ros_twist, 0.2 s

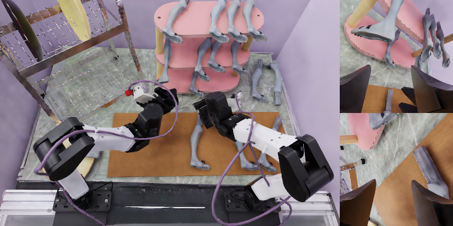R 335 -124 105, 76 10 -65, -52 -50 -69, 58. L 355 10 185, 99 -14 -8, -4 -70 72, 67. Camera -184 19 944, 52 -2 -86, 0 -100 3

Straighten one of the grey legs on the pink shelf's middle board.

right_twist: {linear: {x: -0.069, y: -0.106, z: -0.049}, angular: {x: -0.38, y: 0.46, z: 0.40}}
right_gripper: {position: 0.058}
left_twist: {linear: {x: 0.019, y: -0.091, z: 0.005}, angular: {x: 0.03, y: -0.15, z: 0.00}}
left_gripper: {position: 0.067}
